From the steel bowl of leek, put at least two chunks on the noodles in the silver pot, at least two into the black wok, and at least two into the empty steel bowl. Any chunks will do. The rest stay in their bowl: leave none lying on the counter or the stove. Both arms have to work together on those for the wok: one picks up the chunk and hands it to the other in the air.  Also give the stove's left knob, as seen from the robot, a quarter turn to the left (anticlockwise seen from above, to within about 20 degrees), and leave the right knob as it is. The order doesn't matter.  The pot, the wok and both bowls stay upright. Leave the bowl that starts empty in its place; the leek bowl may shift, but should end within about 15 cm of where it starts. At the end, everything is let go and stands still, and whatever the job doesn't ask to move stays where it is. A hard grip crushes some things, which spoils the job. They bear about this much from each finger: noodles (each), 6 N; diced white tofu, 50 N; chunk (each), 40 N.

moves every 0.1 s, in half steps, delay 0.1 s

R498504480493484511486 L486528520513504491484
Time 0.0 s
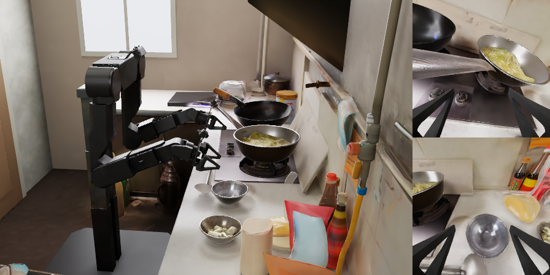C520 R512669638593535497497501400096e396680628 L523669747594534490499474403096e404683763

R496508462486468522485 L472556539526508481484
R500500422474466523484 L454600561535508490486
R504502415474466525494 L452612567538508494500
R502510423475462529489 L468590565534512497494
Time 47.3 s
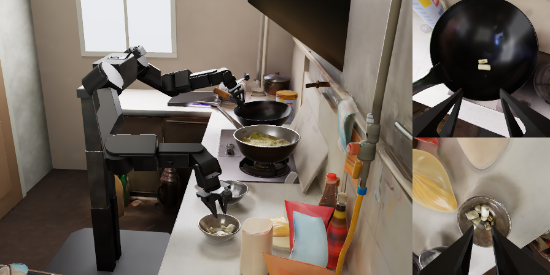C520 R510689563525596492415518451031e427629574 L547655814552584512522501402068e448628827

R502546502
R501536506
R498520502
R496516502
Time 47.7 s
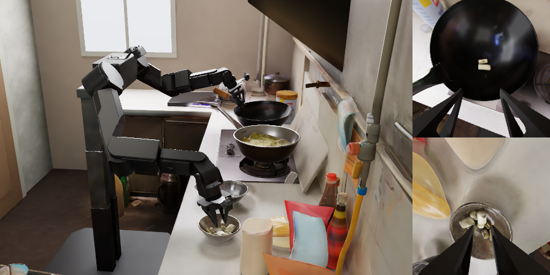C520 R511694562524597492414518452031e428631575 L547655814552584512522501402068e448628827

R496512504
R497512506
R497512506
R497512506
R496512504
R496508502
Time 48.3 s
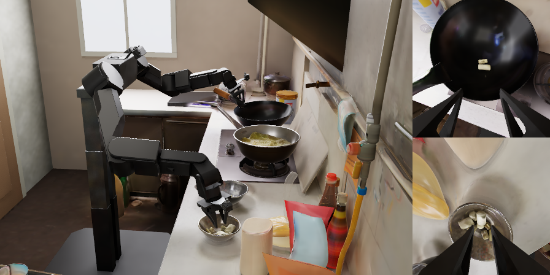C520 R511695563524597493414517452031e429631575 L547655814552584512522501402068e448628827

hold
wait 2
R498504504500498500500
R497508510500494500500
R497510514500492500500
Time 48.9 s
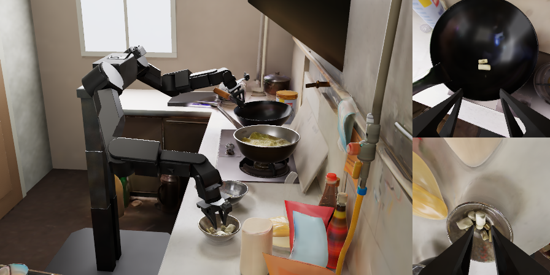C520 R510697563523597493415517450031e428632576 L547655814552584512522501402068e448628827

R497508514500492500500
R503506512500494498500
R507510509
R507512509
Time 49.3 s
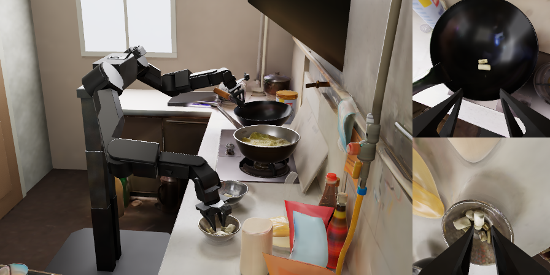C520 R510698564524597493416517448031e428633576 L547655814552584512522501402068e448628827

R507516507
R502516498
R502516496
R502516498
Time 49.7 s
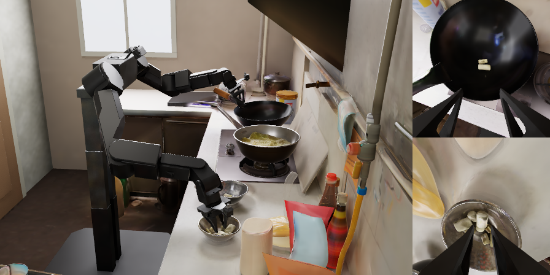C520 R511701565524597494417517448031e429634577 L547655814552584512522501402068e448628827

R504516500
R504516500
R504516498
R504514500
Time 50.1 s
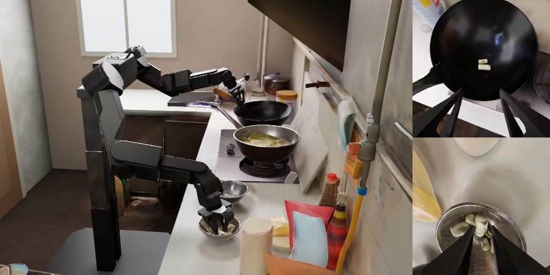C520 R512704565524597494417518448031e430635578 L547655814552584512522501402068e448628827

R504514500
R504508500
R502504500500500500495
R504502500500500500495
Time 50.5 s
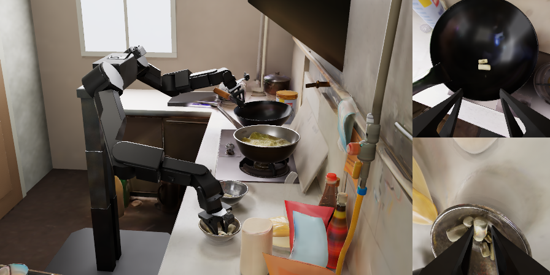C520 R512706565524597494416517448030e431636579 L547655814552584512522501402068e448628827

R504500502500500500492
R502498502500500500492
R504496502500500500492
R504496500500498500492
